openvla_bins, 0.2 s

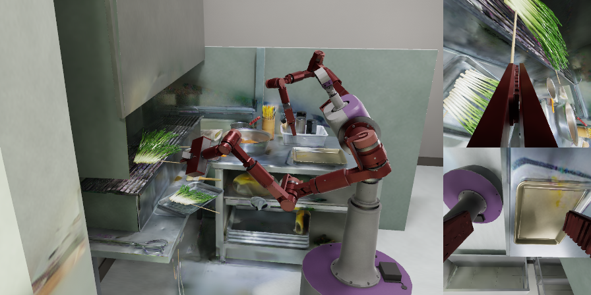R 420 -98 2281, 30 90 31, 8 -35 93, 92. L -170 63 1746, -62 20 76, 16 -91 37, 0. Base. Camera 897, 0 -94 -34

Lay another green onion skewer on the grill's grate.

128 128 128 128 128 128 255 98 118 152 124 115 125 0 128 128 128
